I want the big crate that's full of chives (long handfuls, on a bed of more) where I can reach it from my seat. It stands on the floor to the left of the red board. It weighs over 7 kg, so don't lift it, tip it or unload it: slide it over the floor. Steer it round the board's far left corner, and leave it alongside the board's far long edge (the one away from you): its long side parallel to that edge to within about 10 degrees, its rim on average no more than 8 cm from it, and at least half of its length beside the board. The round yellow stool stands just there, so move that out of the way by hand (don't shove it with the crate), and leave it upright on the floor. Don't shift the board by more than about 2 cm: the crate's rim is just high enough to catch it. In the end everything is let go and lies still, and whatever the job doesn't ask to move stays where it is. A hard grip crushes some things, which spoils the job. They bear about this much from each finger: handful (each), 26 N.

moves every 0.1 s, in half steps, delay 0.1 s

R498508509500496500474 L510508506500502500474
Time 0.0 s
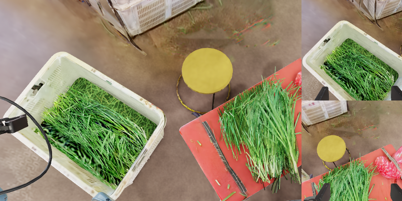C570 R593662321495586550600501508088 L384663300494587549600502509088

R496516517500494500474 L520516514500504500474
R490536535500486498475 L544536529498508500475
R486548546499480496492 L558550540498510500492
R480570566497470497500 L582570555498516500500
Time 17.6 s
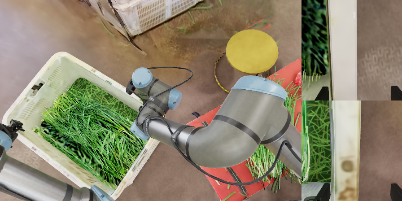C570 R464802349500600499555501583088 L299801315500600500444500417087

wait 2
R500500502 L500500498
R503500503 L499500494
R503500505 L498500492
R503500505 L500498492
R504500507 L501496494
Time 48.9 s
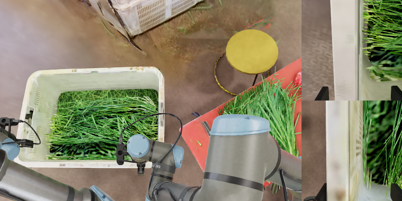C570 R451800286487599498501503600088 L311799305500600499600500498087

R496502493
hold
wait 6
L491500512
L481500525
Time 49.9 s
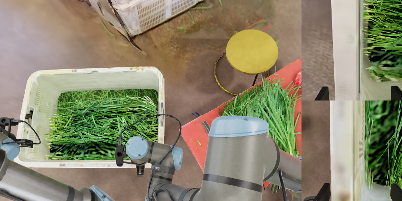C570 R450801285487599498501502600088 L310799305500600499600500498087

L481500560
L487502585
L495502614
L499504623
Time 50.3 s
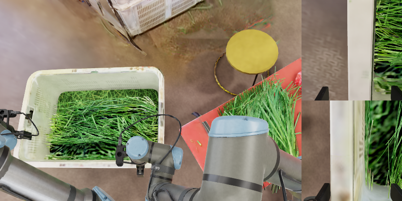C570 R450801285487599498501502600088 L307799317500600499600500498087

L502504633
L502504633
L502504633500502500500
L504504633
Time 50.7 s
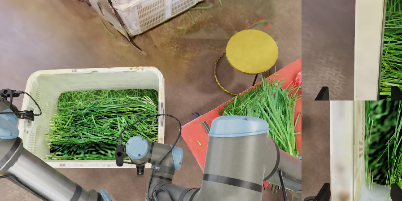C570 R450801285487599498501502600088 L307799341500600499600500498087

L502504625
L502504616
L493504588
L486504565
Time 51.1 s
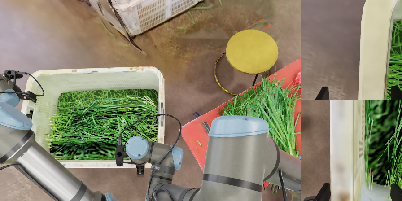C570 R450801285487599498501502600088 L307800364500600500600500497087

L483504533
L486502522
L494502508
L497500505
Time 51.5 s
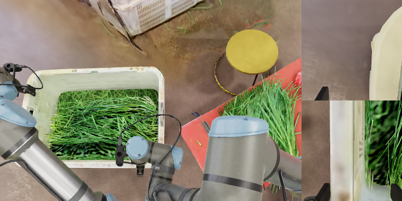C570 R450801285487599498501502600088 L304800370500600499600500497088

hold
hold
R498508500 L502500502
R500516500 L504500501
R500514502
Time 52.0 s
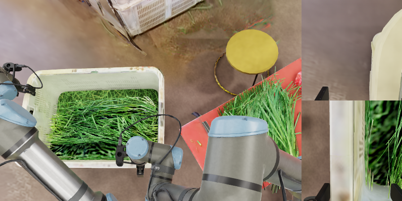C570 R450802285487599498501503600088 L304800371500600499600500497088

R501504506 L503500497
R502500508 L500498498
R502500508
R501500506 L498496498
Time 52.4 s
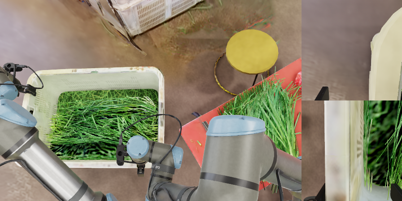C570 R451803286487599498501502600088 L304801371500600499600500497087

R501500506 L495498497
R501498506 L493498497
R501498506 L493498497
R504496507 L495498497
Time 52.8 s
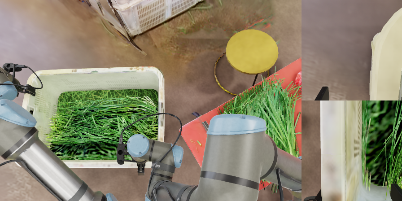C570 R451803287487599498501503600088 L304800370500600499600500497087

R502494510 L495498495
R503492514502498502500 L493496495502498500500
R502490516 L493494495
R500490518 L491494496500496500500
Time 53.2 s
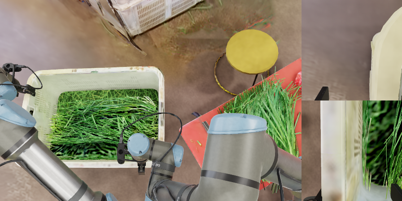C570 R451803288487599497500503600088 L304800370501600500600499497088

R500490516500498502500 L489494496
R498490519 L489494496
R498490519 L489496496500496502500
R498490517 L487496497
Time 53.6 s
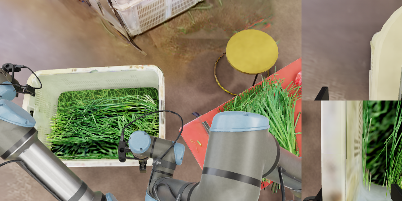C570 R453802290488599496498503600088 L304800370501600499600499498088

R496488517503498503500 L487494495
R496488519 L485494495
R497486521 L484494493503496503500
R498484525503496503500 L482494494
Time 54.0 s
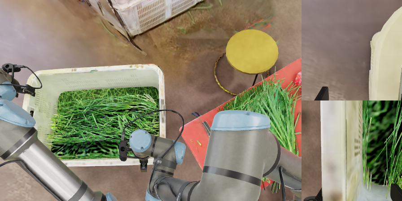C570 R454802291488599496498503600088 L304800369501600499600499500088

R496488517 L483494496
R498488517 L482496494500494502500
R495488515503498503500 L482494494
R498488517 L480494494
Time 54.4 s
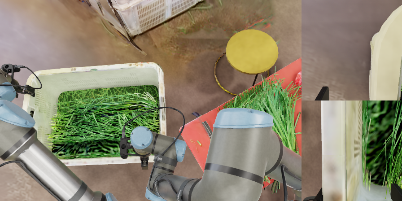C570 R454802293488599497496503600088 L304800369501600500600499501087

R498490517 L476492493501494504500
R501490520 L475490491500494502500
R500490516502498502500 L480492494
R500490516 L480492494502496502500
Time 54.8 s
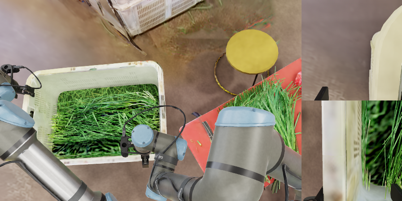C570 R455801295487599497495502600088 L303799368501600499600499503088

R500490516 L480492494
R500490518503498503500 L478490495
R498490519 L471486490501494504500
R498490519 L473488492501494504500
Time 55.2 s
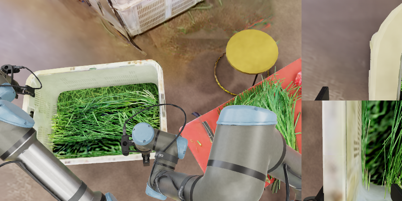C570 R455801297487599497493502600088 L303800368502600500600498503087

R500490516 L476486493501494504500
R500490518 L475486491501494504500
R500490516502498502500 L478486493
R498490519 L477486489500494502500
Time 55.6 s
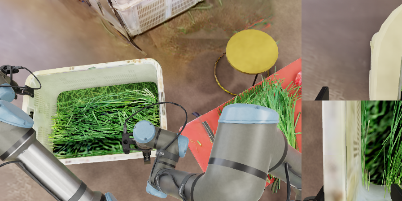C570 R456801298487599497493502600088 L303800367501600500600499505087

R499486525 L478488493
R502486526503496503500 L478488493
R500490516 L479488497501496504500
R500490518 L478488493501494504500
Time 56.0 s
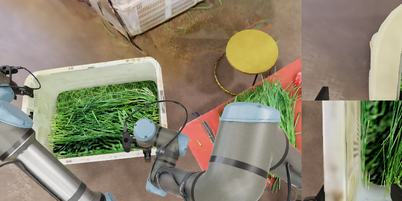C570 R457800301486599497491501600088 L302799367501600500600499506088

R502490516 L481488496501496504500
R502490516502498502500 L479488497
R502490518 L478488495503494503500
R503488522 L480488494503496503500
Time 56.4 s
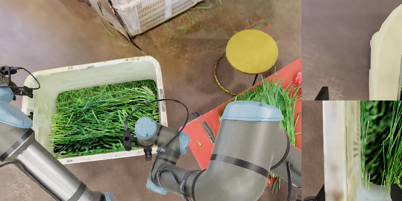C570 R457800302486599497490501600088 L302799366501600500600499508088

R501488520 L478486495503494503500
R504484526502496502500 L479486497
R500490518 L476484495
R504484528 L477486497
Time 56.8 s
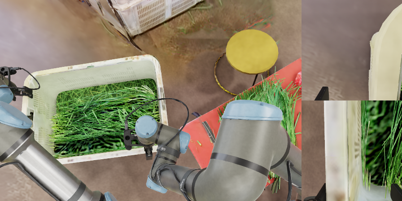C570 R458800303486599497489501599088 L302799366502600500600498509088

R500488518 L472484496501496504500
R503484524 L474490494
R502490516503498503500 L468484495501494504500
R505484521 L472486492501494504500
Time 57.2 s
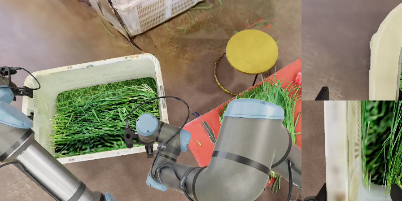C570 R459800305486599497488501599088 L302799366502600500600498510087

R500500500500500500500 L500500500500500500500
R500500500500500500500 L500500500
R497500497 L506504501
L503504497
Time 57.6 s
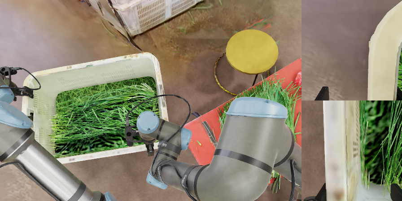C570 R459799306486599498488501599088 L302799366502600500600498510087

L505506497
hold
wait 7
R499512496 L502498502
R501524496 L504498501
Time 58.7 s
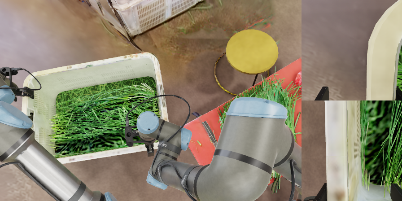C570 R459799306485599497487501599088 L303800365502600500600498510087

R503528495 L506500501
R504516501 L504500499
R503506503 L502500498
R502500508
